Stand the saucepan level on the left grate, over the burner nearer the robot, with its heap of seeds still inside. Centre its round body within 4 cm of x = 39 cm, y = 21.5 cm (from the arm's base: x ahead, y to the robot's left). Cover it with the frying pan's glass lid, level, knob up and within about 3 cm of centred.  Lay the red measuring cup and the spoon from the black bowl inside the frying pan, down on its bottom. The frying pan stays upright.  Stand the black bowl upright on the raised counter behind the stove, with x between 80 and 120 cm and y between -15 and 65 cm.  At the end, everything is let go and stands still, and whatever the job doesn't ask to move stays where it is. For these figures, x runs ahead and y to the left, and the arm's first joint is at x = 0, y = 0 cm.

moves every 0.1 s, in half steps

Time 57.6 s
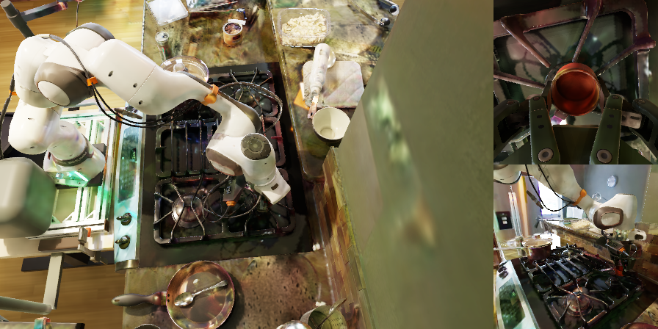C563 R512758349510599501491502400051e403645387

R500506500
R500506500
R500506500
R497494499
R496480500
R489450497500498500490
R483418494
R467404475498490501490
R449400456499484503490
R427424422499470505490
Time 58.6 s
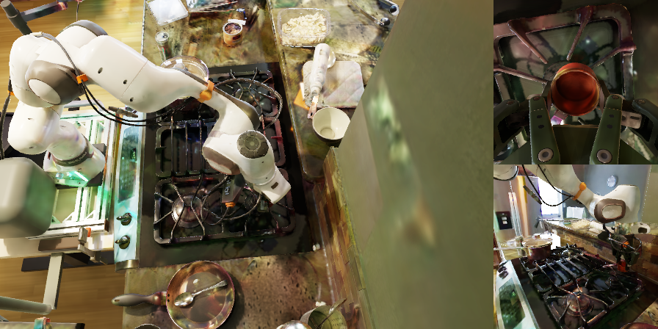C563 R512749345513599502496502400051e400642385

R411450394500462507490
R401472377500454507490
R397484373500450507490
R400484378501448506490
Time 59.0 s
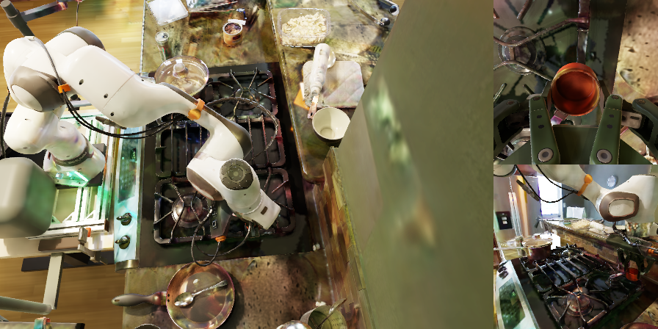C563 R501747324511599502518500402051e397641379

R404482385502448503490
R408482389504448502490
R414482390505448501490
R418482390506446503490
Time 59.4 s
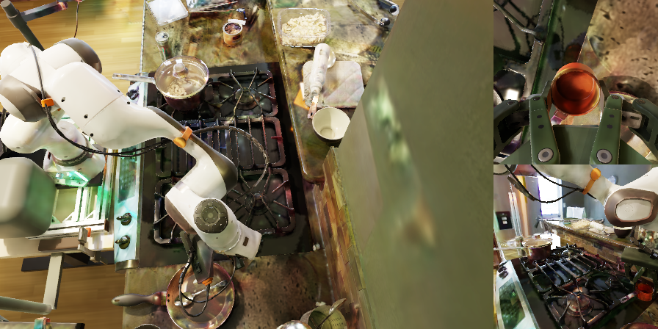C563 R487748303509600504543500410051e394641371

R425482386505446501490
R434484386504448502490
R439490385504450502490
R450502402504456502490
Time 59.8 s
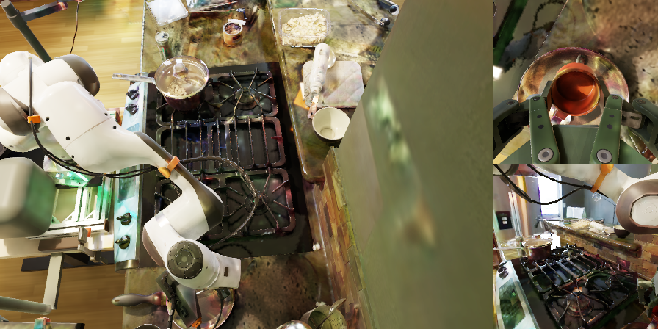C563 R475748284507600506565500424051e393644363

R460512415504462502490
R476530438504472502490
R487542454505480501490
R498556473505488501490
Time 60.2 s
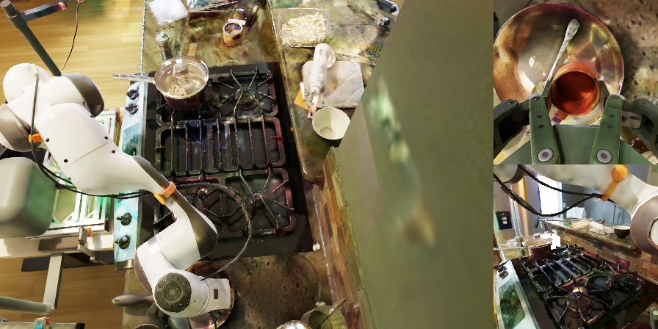C563 R470755273506600507575501434051e394649356

R505562481504492502490
R510560485
R513554486
R515538489
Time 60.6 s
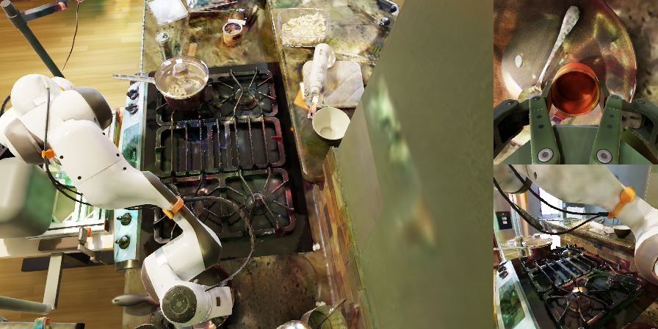C563 R469767271504600509577503436051e398655352

R511524491
R510512494
R509504495
R510496497
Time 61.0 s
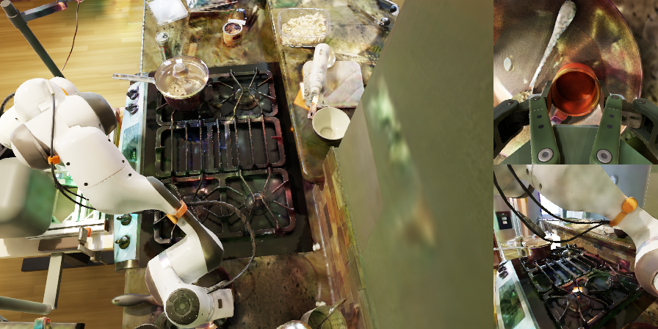C563 R470772271504600509577503436051e399658351

R507496496
R505496497
R505496497
R505496497
R505496497
R505496497
R503496498
R502496499
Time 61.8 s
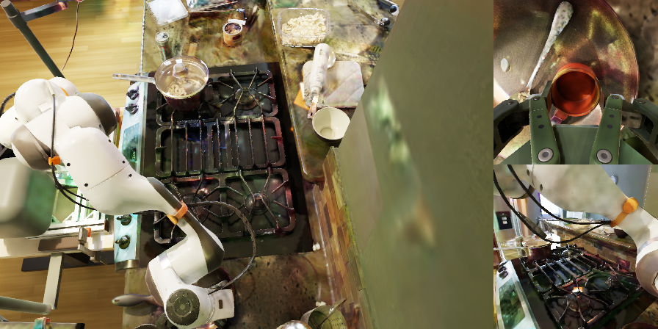C563 R470772270504600509577502436051e399658351

R500496500
R500496500
R500496500
R500496500
R500496500
R501496502
R501496502
R499496503
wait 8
R499498503500502500514
R499498503500502500513
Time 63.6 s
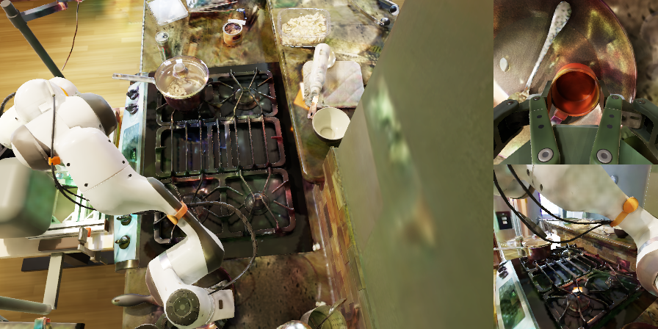C563 R471771270505600508577502436054e399658351

R499498503500502500513
R499498503500502500506
hold
R498502504
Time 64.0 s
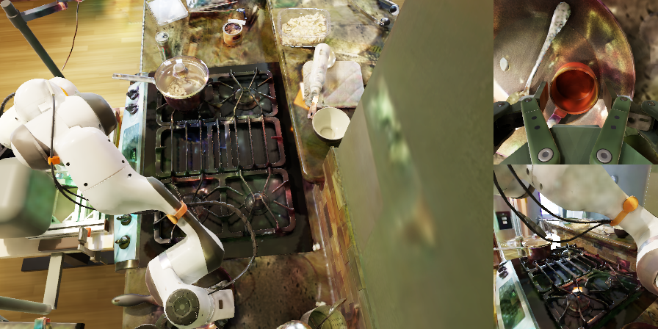C563 R471771270505600508577502436063e399658351

R498502504
R498502504
R498502504
R498502504
hold
R498486501
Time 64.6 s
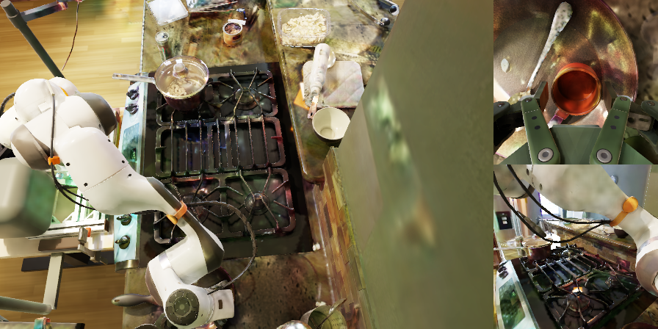C563 R470771270505600509576502435063e399658351

R499472498
R496436498
R492408498
R484390525
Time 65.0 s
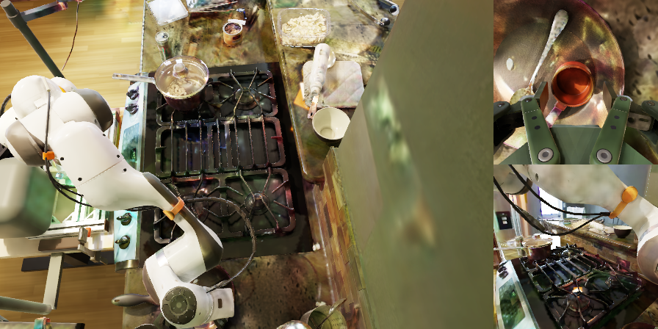C563 R472763270507599508576500435063e397654353

R476384551
R466386589501498506500
R457392622500498507500
R453398635500498507500
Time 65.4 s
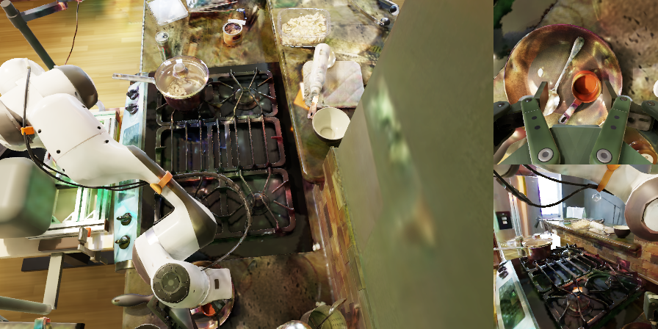C563 R472747281508599509576500435063e390644360

R449404640500498507500
R449418620500498507500
R450430598500498507500
R456452564499500505500
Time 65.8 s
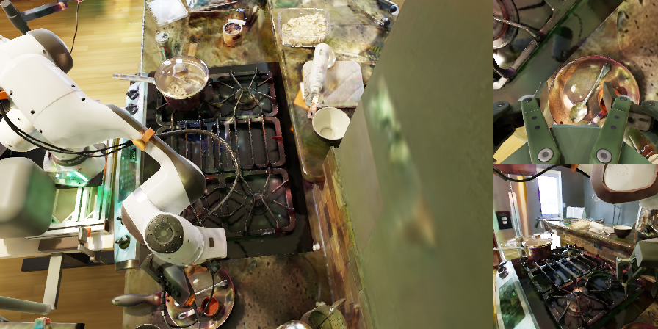C563 R469734300508599510577501436063e380633371

R463468540497500506500
R471484517497500506500
R479494503497500506500
R485498495497500506500
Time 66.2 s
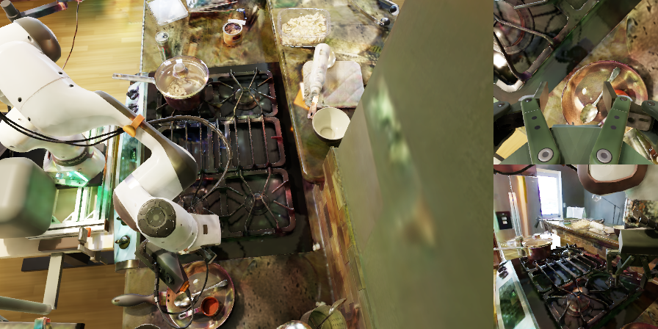C563 R466731305508599510576501435063e375629375

R489498488497500506500
R490498487497498506500
R492496486496498505500
R493496488
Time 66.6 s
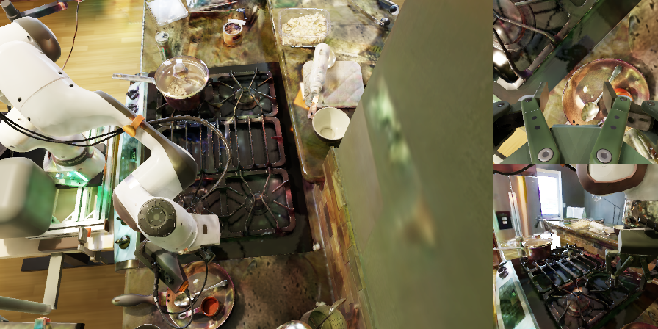C563 R465732304506599509577501436063e375629375

R495496491
R499496494
R501496497
R503496498
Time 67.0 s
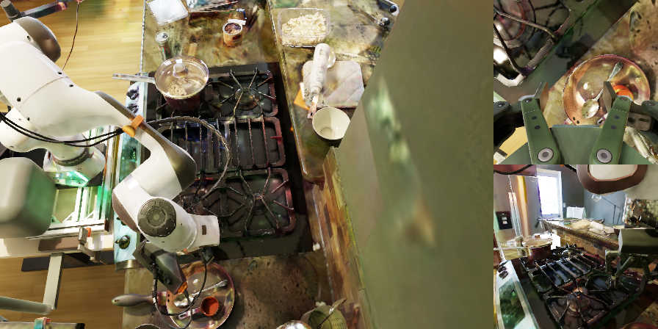C563 R464731304505599509577501436063e375629375

R503496498
hold
hold
hold
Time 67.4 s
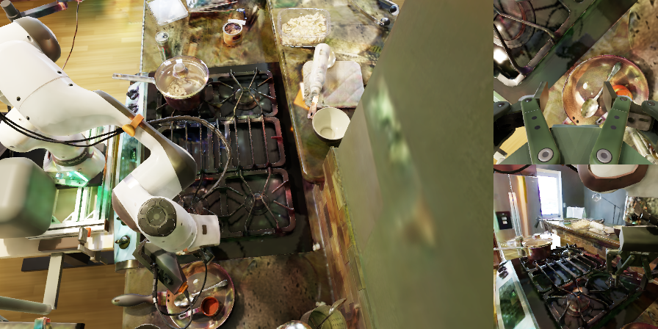C563 R464731304505599509577502436063e375629375

hold
hold
hold
hold
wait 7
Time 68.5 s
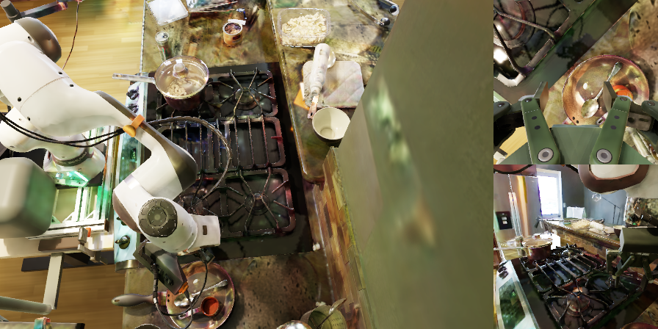C563 R464731303505599509577502436063e376629375

hold
hold
hold
hold
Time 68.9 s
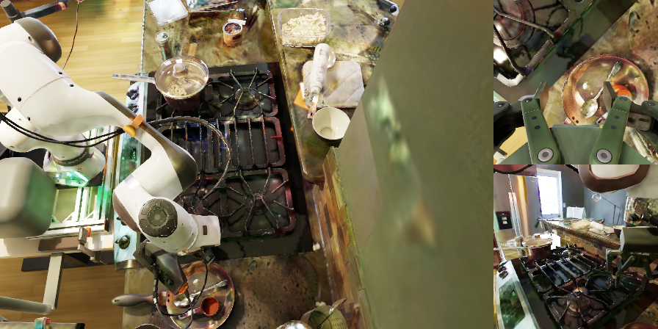C563 R464731303505599509577502436063e376630375

hold
hold
hold
hold
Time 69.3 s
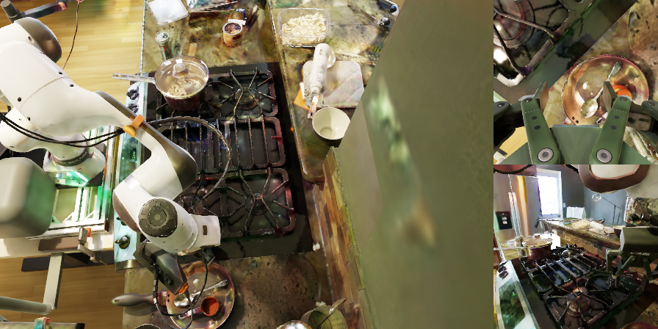C563 R464731303505599509577502436063e376630375

done
